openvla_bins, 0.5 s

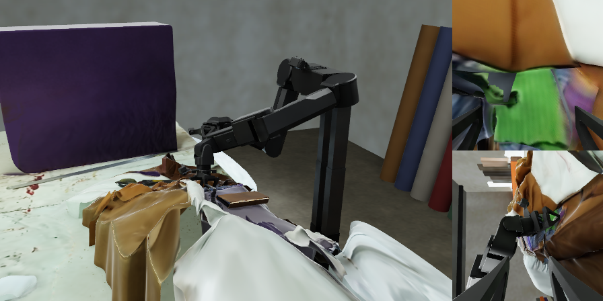R -93 -41 1983, -23 46 -86, 4 88 47, 44. L -88 166 1769, 1 100 -3, -49 3 87, 99. Camera 831, 0 -94 -34

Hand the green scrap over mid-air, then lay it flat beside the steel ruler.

128 128 128 128 128 128 113 129 134 129 128 128 129 254
